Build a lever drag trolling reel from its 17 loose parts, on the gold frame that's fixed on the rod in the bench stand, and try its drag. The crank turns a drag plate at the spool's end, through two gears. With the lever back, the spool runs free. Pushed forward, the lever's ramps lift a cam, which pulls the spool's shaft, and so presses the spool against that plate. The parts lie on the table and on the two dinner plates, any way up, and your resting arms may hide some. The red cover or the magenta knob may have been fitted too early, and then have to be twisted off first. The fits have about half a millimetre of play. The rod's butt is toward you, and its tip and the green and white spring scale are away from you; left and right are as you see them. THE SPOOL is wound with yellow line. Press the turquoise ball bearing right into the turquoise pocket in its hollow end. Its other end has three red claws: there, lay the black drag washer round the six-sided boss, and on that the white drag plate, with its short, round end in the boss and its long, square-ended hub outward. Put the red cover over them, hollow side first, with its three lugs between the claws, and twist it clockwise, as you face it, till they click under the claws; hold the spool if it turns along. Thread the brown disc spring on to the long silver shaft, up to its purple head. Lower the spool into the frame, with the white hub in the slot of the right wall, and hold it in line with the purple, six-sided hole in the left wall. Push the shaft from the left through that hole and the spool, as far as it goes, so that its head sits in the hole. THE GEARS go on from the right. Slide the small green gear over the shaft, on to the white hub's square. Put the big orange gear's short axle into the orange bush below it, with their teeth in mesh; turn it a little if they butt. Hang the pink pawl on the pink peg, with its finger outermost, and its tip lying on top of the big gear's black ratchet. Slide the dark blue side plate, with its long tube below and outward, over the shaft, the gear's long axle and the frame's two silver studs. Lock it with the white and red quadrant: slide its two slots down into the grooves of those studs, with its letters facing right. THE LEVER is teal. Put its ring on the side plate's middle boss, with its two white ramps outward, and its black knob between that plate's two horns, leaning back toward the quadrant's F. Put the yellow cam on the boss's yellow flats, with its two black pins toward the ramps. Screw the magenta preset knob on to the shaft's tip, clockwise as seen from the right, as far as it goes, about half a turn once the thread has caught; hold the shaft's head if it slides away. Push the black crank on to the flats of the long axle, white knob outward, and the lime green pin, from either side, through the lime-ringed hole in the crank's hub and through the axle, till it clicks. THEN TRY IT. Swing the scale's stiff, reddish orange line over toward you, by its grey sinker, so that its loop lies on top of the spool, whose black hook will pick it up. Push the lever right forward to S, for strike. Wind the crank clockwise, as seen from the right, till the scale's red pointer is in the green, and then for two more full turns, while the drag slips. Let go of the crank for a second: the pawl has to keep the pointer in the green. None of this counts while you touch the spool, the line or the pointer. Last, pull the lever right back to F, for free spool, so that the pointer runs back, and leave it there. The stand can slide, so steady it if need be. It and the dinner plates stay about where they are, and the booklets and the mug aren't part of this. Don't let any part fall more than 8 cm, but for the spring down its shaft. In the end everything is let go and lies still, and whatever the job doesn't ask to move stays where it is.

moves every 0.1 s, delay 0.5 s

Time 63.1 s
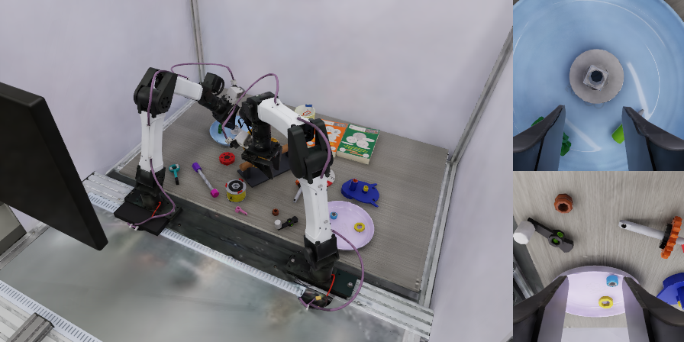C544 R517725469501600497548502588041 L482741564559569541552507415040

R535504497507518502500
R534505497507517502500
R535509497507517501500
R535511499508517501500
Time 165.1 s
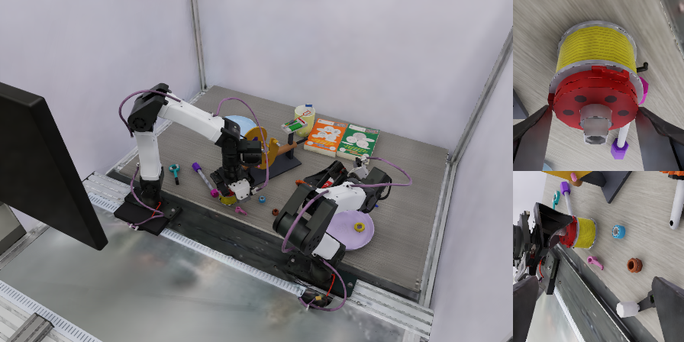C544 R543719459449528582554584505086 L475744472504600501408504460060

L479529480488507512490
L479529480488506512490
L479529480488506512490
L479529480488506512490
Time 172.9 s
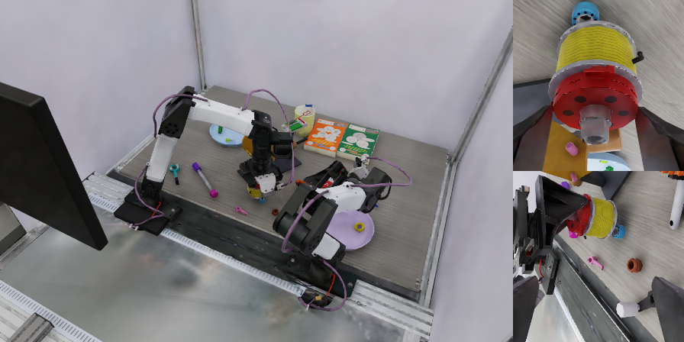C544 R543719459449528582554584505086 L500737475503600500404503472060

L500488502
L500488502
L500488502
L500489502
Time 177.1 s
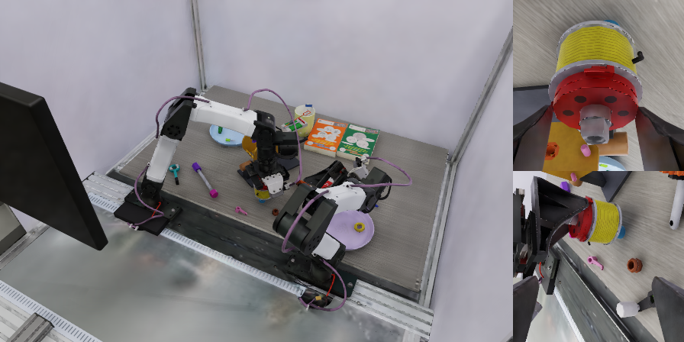C544 R543719459449528582554584505086 L505736471509600500406509467060

L495511497499500504490
L498504499
hold
hold
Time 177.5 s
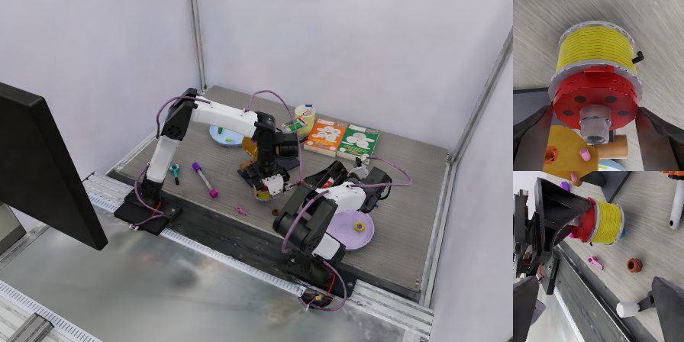C544 R543719459449528582554584505086 L505738471507600500406506467060

hold
hold
L499500500
L498500499
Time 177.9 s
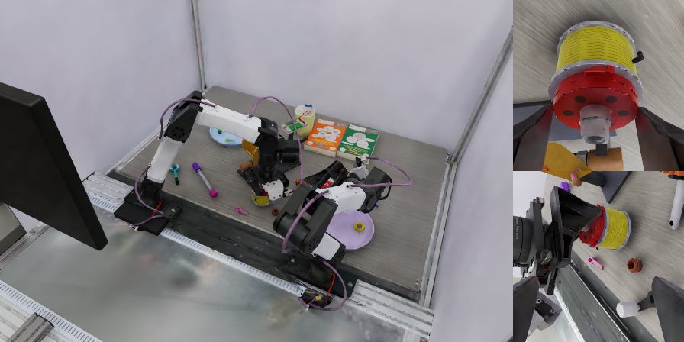C544 R543719459449528582554584505086 L504741470504600499406504467060

hold
L499500499
L501499499
L501499499
L501500499
hold
L501500499
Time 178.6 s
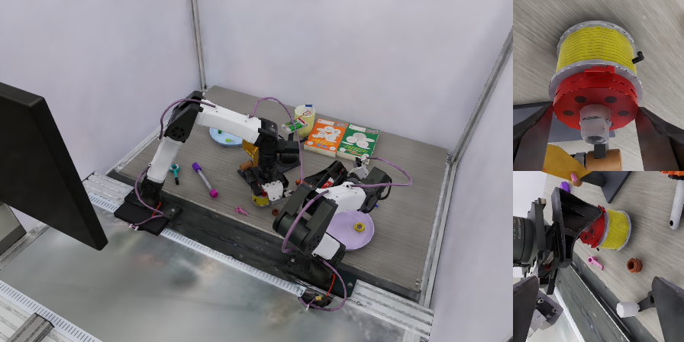C544 R543719459449528582554584505086 L503742470503600499406503467060

L501500499
L500500499
L500501499
hold
hold
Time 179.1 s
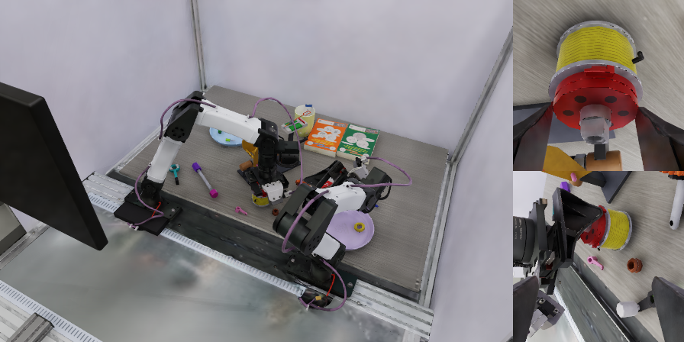C544 R543719459449528582554584505086 L504742470503600499406503467060

hold
hold
L500501499
L499503499
L497507499499500501490
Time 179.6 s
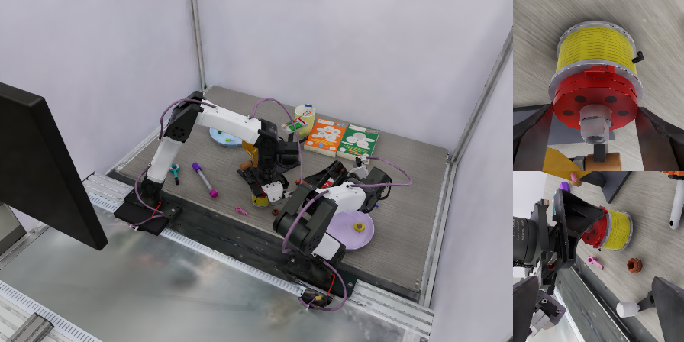C544 R543719459449528582554584505086 L503743470503600499406503467060

L497509498
L495513497498500503490
L493518496497500505490
L490523495496500507490
L488527494495500508490
L488527494495500508490
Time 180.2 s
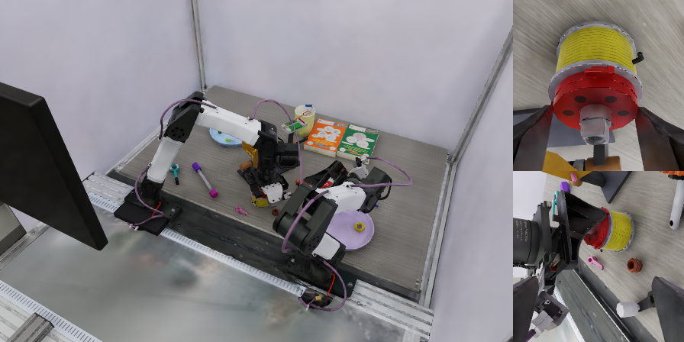C544 R543719459449528582554584505086 L503744469504600499406503467060

L486530493495499509490
L485532492494500510490
L484535492494499511490
L484535492494499511490
L483538491493499512490
L481541490493499512490
L481542490492499513490
L481542489492499513490
L481542490492499513490
L481542489492500513490
L481542489492500513490
L481542489492500513490
L481542489492500513490
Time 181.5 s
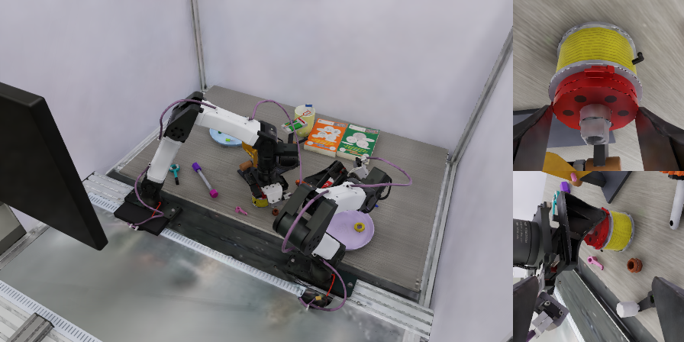C544 R543719459449528582554584505086 L503744469504600499406504467060

L481542489492500513490
L481542489492500513490
R501500499494502501492 L485531492494500510490
R503500498488503502492 L490520494496500506490
R505499498484504502494 L495510497498500503490
R507498499483504502500 L500499500500500500490
R506500498481504501500 L500487506505502498490
R504502497479504502500 L501474511510504496490
R503501498477504501500 L501470512516508494490
R503501499474505502500 L501467513521511491490
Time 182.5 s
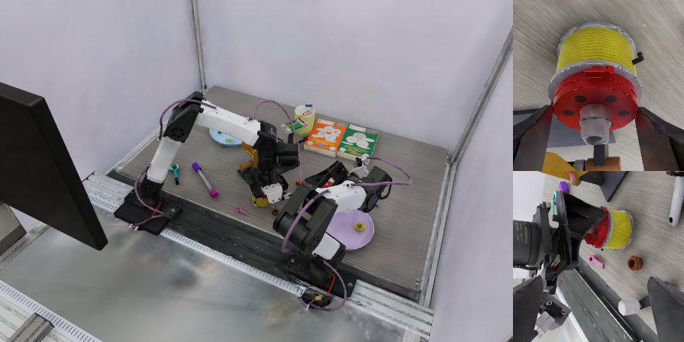C544 R544718459451532581553585499079 L503744469504600499406504467060

R502502500471506503500 L502467511524514490490
R502503501470507503500 L505471510526515490490
R501505501469508503500 L514474509527516489490
R500506502469508503500 L521475508528516488490
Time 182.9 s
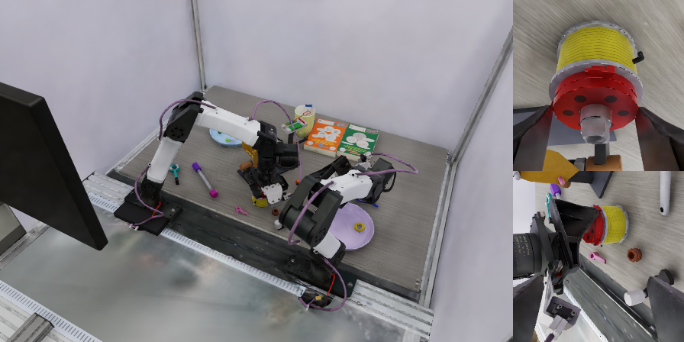C544 R547717459453544577552584484079 L504743470505600503405506469060

R498508502468508503500 L528474505528516488490
R496509503468508503500 L533471503528516487490
R494510505470508502500 L540469500528515486490
R493510506471507502500 L544471498528515487490
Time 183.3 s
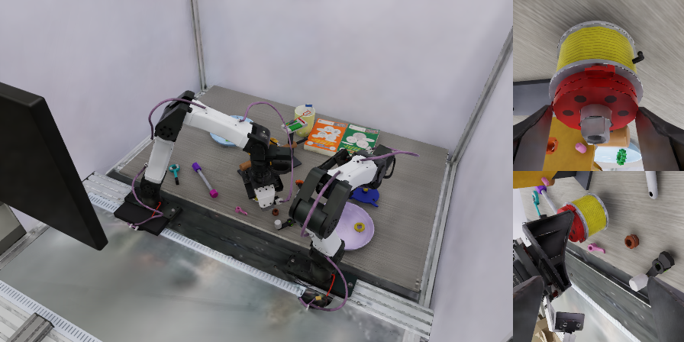C544 R548717461454560566549579463079 L502738470512597521403516484060

R491512507472506501500 L548475495528514488490
R491513507474506501500 L550477493526513489490
R492512504478505500500 L544476494521510489490
R496507499485505500500 L540474496518508490490
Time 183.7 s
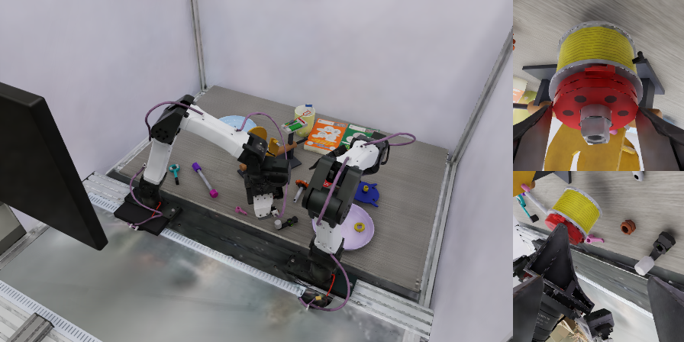C544 R547719463454574550545568441079 L509735469525589537403526504060

R499503497490504499500 L535473498515506490490
R500501496494503499500 L533475498514504491490
R500500496495501499500 L525478500512503492490
R500500497496501499500 L522479500511502493490
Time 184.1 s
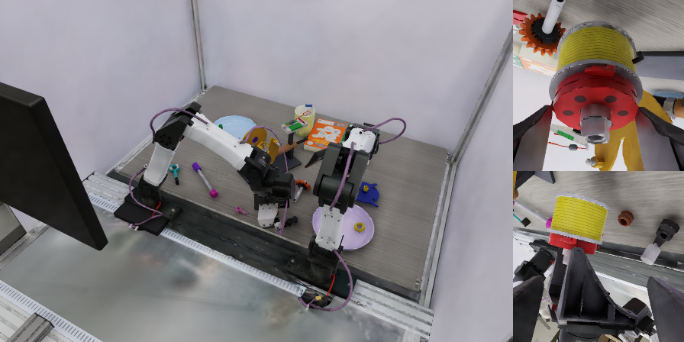C544 R544723466454582534541554427079 L519735465536580548407528523060

R500500497496500499500 L520479501511502493490
R499501497497500499500 L522478501511502493490
R499501497 L522479500510502493490
R499501498 L521479500510502493490
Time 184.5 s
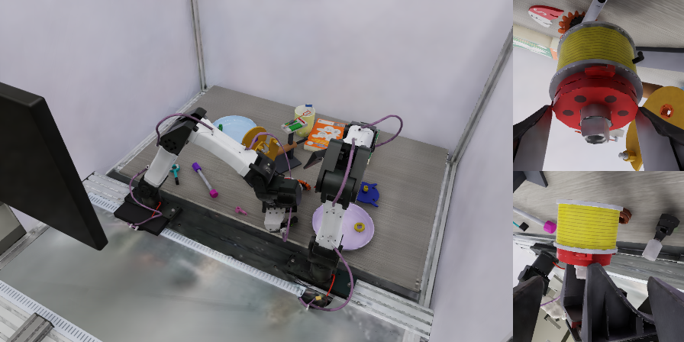C544 R544724466454583531539550423079 L525733463542575551409530530060

L521479500510502493490
L519479500510501493490
L517479502509501493490
L514479503508500493490
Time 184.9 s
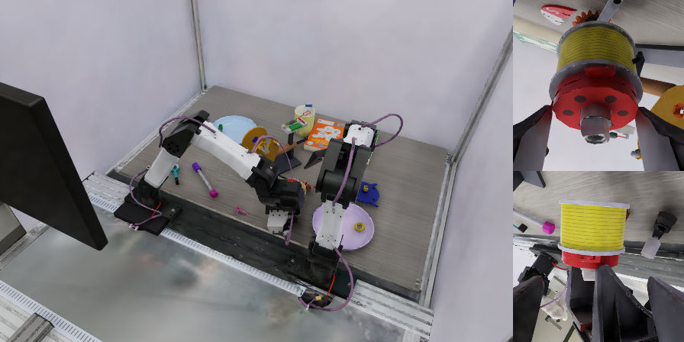C544 R544724465455584529539548421079 L528733462543573553410530533060

L512479504507500493490
L511479505507500494490
L511480505507500494490
L510481504506499494490
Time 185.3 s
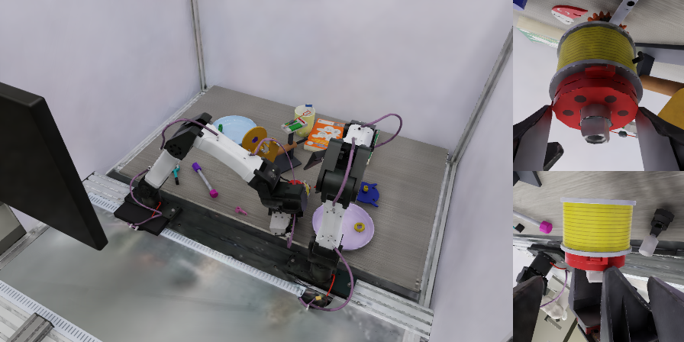C544 R544724465455585528539547421079 L530733461545571554411530535060

L507485504505499495490
L504492504504499497490
L500498503
L499502502
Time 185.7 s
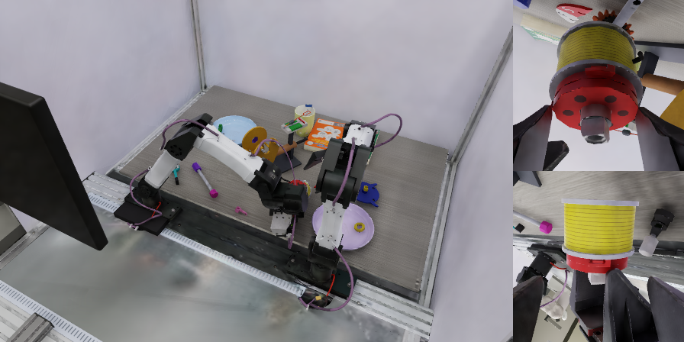C544 R544724465455585528539547421079 L532731461547570554412530537060

L499503501
L499504500
L499503500
L499502500
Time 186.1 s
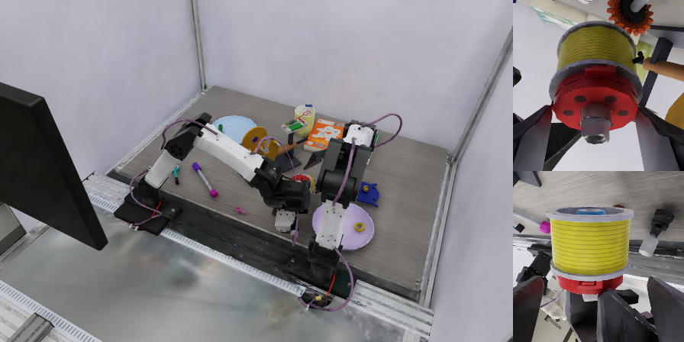C544 R544724465455585528539547421079 L534727462550565557413533538060

hold
L499501500
hold
L498501500
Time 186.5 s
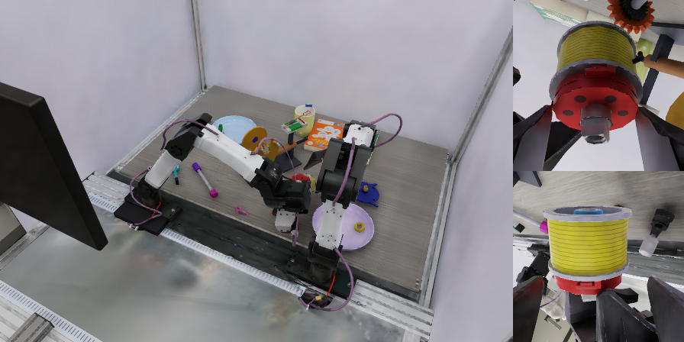C544 R544724465455585528539547421079 L534727462550565558413533538060

L499501500
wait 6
R497505505501501499507
R495510510502501499507
R495511509502501499505
R495515506 L499501499
R495518502
R494519500
R495516498
R496515497
